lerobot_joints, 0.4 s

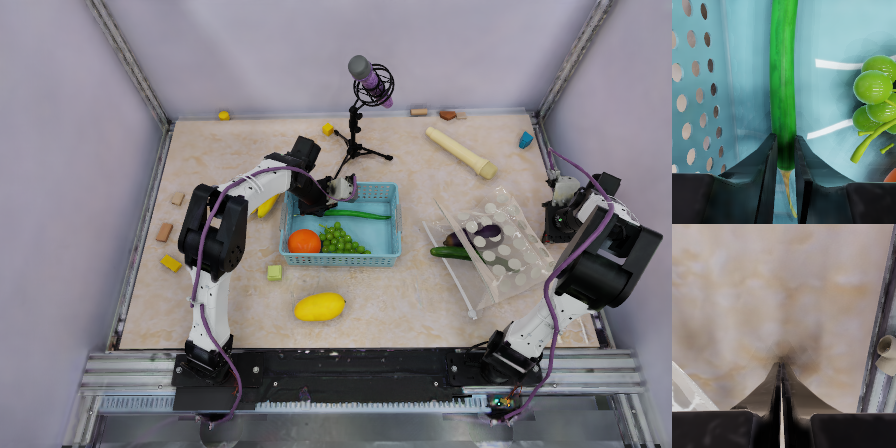R joints -35 104 63 -29 -14 -33, 317 -494 18, 41 2 -91, 1 -100 -1, 0. L joints -25 120 89 -40 25 64, 401 80 30, 8 -49 -87, -99 2 -10, 13. Camera -159 13 964, 48 3 -87, 0 -100 -3
{"right_j1.pos": -34.7, "right_j2.pos": 104.0, "right_j3.pos": 63.4, "right_j4.pos": -28.7, "right_j5.pos": -14.0, "right_j6.pos": -32.8, "right_grip.pos": 0, "left_j1.pos": -24.7, "left_j2.pos": 120.4, "left_j3.pos": 89.0, "left_j4.pos": -40.0, "left_j5.pos": 24.5, "left_j6.pos": 64.3, "left_grip.pos": 15}

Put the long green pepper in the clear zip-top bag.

{"right_j1.pos": -34.7, "right_j2.pos": 104.0, "right_j3.pos": 63.4, "right_j4.pos": -28.7, "right_j5.pos": -14.0, "right_j6.pos": -32.8, "right_grip.pos": 0, "left_j1.pos": -25.2, "left_j2.pos": 117.1, "left_j3.pos": 93.8, "left_j4.pos": -47.9, "left_j5.pos": 24.3, "left_j6.pos": 63.8, "left_grip.pos": 0}
